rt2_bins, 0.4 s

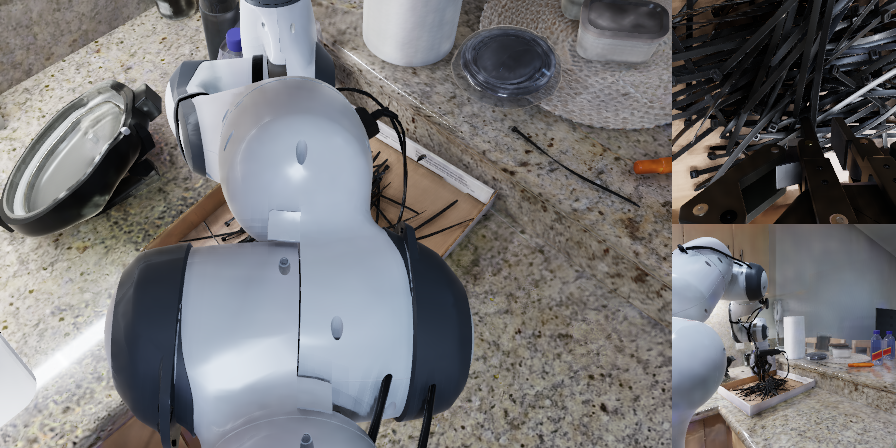R 606 381 41, -2 -2 -100, -94 33 2, 18. Camera 98 12 861, 49 28 -82, 50 -86 0

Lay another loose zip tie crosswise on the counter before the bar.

0 128 128 128 128 128 128 206
